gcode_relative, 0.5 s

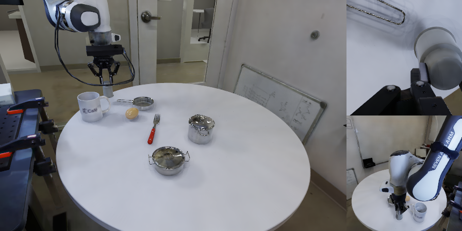R 434 305 103, 1 -2 -100, -99 11 -1, 31. Camera 321 -595 464, 39 76 -52, 90 -42 5

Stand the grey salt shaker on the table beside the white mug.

G91 G1 X-0.1 Y-0.5 Z-20.6 A0.0 B0.0 C0.0 S0.0
